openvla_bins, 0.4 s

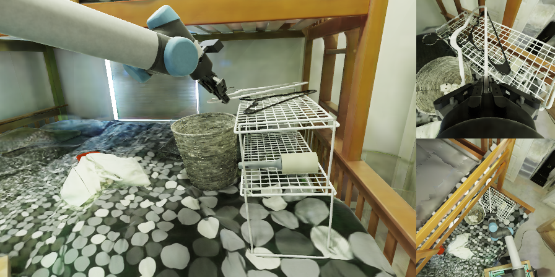R 47 -129 780, 58 61 54, 49 27 -83, 10. Camera 532, -3 -95 -32

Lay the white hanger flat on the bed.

125 128 127 128 129 128 0
